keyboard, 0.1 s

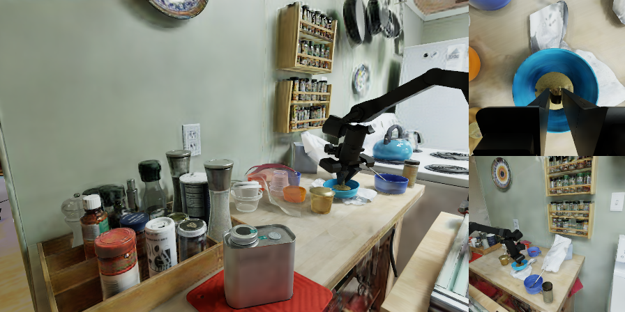R 370 258 781, -6 97 24, 94 -2 35, 12. Camera 316, 0 21 98, 100 1 0

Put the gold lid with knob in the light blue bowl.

> f6 x12
